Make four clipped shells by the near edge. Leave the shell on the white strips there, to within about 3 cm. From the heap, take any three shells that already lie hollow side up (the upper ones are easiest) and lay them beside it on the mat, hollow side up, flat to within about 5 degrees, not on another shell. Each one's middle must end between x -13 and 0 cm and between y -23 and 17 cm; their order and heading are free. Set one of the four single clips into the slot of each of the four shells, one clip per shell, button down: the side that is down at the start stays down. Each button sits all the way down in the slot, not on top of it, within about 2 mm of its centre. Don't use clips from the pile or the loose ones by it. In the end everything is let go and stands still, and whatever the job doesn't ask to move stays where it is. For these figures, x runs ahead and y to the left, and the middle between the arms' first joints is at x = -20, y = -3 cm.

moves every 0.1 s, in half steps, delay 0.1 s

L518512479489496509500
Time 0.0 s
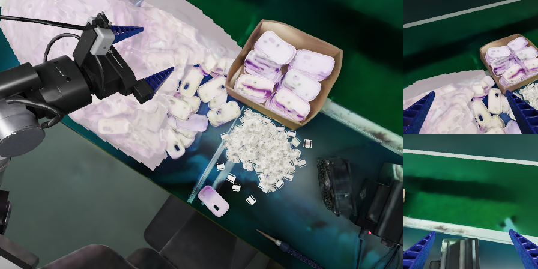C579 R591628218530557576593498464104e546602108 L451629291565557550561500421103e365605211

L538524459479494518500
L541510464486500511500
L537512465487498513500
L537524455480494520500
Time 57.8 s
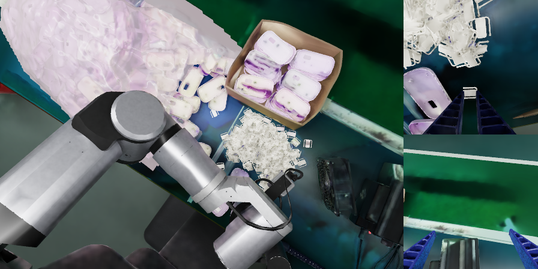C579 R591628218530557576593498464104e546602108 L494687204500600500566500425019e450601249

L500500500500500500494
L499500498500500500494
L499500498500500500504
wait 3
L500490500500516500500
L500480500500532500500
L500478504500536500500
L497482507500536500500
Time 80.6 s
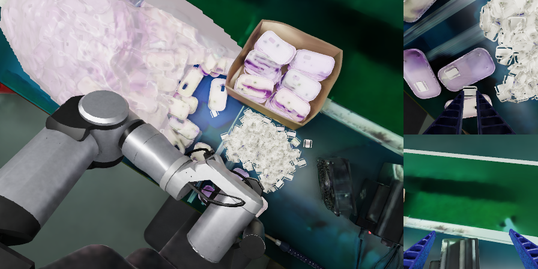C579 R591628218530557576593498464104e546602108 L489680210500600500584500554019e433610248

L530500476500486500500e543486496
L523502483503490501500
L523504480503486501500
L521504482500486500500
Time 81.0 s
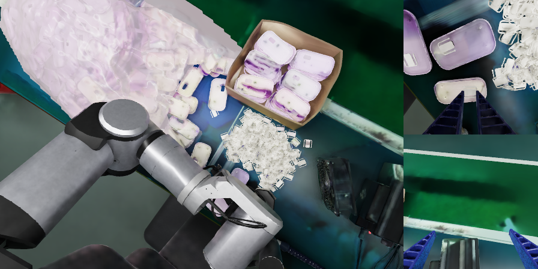C579 R591628218530557576593498464104e546602108 L496681203500600500576500565019e442609245

L516504488500488500500e525486503
L512504490500490500500e526480507
L511500495
L507500496500498500500
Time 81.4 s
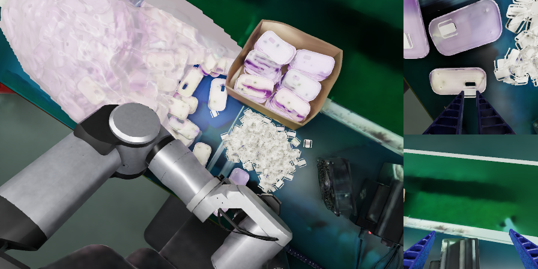C579 R591628218530557576593498464104e546602108 L499681200500600500572500570019e446608244

L502504499
L501508502e511486510
L501510502e512484511
L503510508
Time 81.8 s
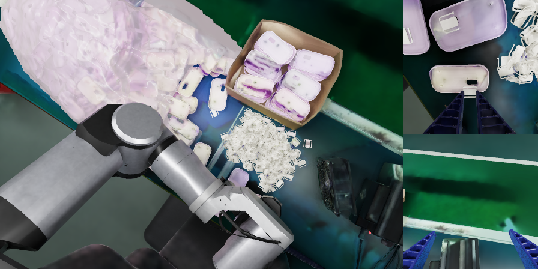C579 R591628218530557576593498464104e546602108 L500683200501600499571500570019e447607244

L498508504
L499504503
hold
hold
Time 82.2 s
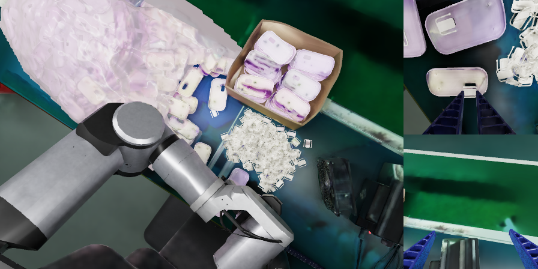C579 R591628218530557576593498464104e546602108 L500684200500600499571500570019e448607244

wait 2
L499504503
L499510503
L499512503
L498508501
L500508500
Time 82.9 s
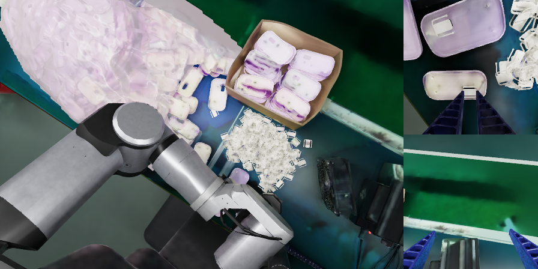C579 R591628218530557576593498464104e546602108 L500686201500600500571500570019e447607244

L499510498
L499508498
L499504498e507492503
Le508492505
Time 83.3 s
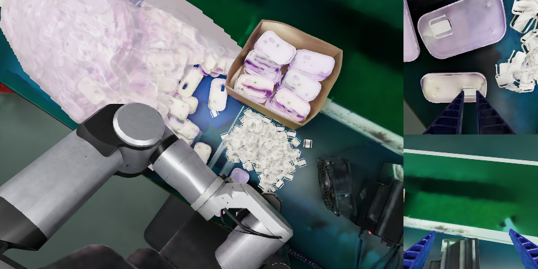C579 R591628218530557576593498464104e546602108 L500687201500600500571500570019e447607244

hold
hold
hold
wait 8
L499502498500498500514
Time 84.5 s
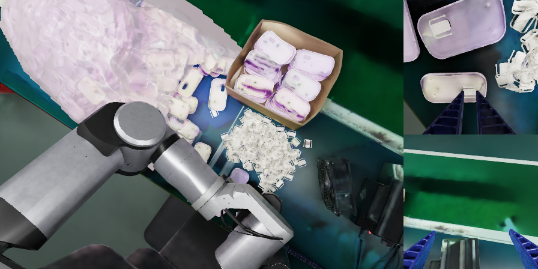C579 R591628218530557576593498464104e546602108 L500687201500600500571500570019e448606244

L499502498500498500507
L499500498
L496496498
L496486498
